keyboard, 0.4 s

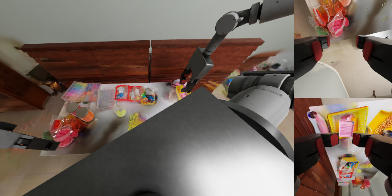R 292 616 490, -17 99 -3, -3 -4 -100, 23. L -510 510 55, -1 100 -1, 97 1 -23, 106. Base. Head -32 58. Camera 726, 0 85 52, 100 0 0

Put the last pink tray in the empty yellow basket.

R> d16 f10 s24 i1 q9 j2 x9 B 0 0 -0.2
